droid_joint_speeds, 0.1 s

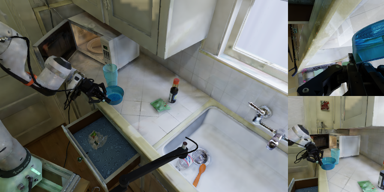R joints -19 -5 12 -149 -79 124 154, 421 -226 111, 8 -84 -54, 97 -5 23, 6. Camera -113 -658 827, 64 27 -72, 40 -92 1

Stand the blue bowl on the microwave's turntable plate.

[0.12, -0.23, 0.10, -0.18, -0.14, 0.25, -0.10, 1.00]
